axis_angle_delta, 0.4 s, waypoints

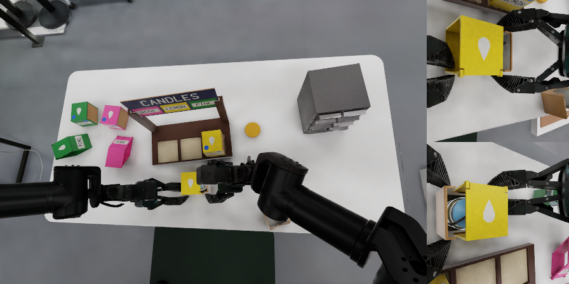R 372 -45 20, -4 64 -77, 100 6 0, 71. L 334 23 17, 5 -66 -75, -100 -7 0, 11. Camera 305 -201 861, 24 16 -96, 4 -99 -15

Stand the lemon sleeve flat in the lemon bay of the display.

right position: 0.0 -0.1 0.0; rotation: -0.57 0.80 0.18 0.1; gripper: 7.6
left position: 0.0 0.0 0.2; rotation: -0.83 0.04 -0.55 0.2; gripper: 1.2
